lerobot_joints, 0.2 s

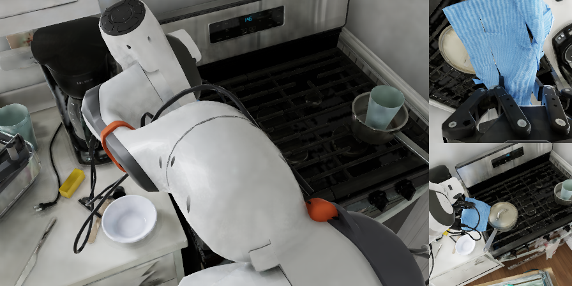R joints -2 -38 16 -148 -9 130 45, 431 60 319, 36 -20 -91, 47 88 -1, 45. Camera -243 115 969, 64 -14 -76, -22 -98 -1
{"j1.pos": -1.9, "j2.pos": -37.7, "j3.pos": 15.7, "j4.pos": -147.8, "j5.pos": -9.5, "j6.pos": 129.6, "j7.pos": 45.3, "grip.pos": 52}

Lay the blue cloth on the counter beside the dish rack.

{"j1.pos": 1.5, "j2.pos": -39.6, "j3.pos": 17.1, "j4.pos": -152.0, "j5.pos": -8.7, "j6.pos": 134.6, "j7.pos": 44.3, "grip.pos": 7}
